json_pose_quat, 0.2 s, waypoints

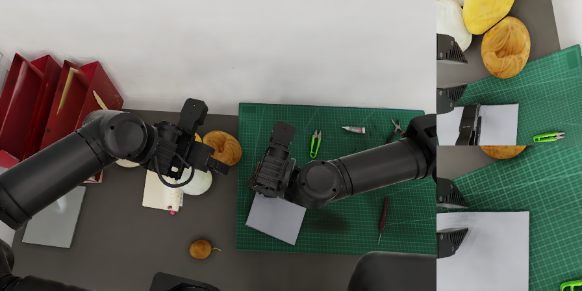R 282 86 25, -1 -1 -100, -32 -95 1, 30. L 319 212 104, 4 -38 -93, -34 -88 34, 29. Camera 131 207 856, 32 1 -95, 5 -100 1
{"right": {"position": [0.282, 0.086, 0.025], "rotation": [0.004, 0.986, -0.165, -0.002], "gripper": 0.030}, "left": {"position": [0.319, 0.212, 0.104], "rotation": [0.185, 0.967, -0.164, 0.054], "gripper": 0.029}}

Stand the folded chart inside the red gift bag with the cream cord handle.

{"right": {"position": [0.288, 0.074, 0.057], "rotation": [0.000, 0.986, -0.165, 0.001]}, "left": {"position": [0.317, 0.210, 0.104], "gripper": 0.030}}
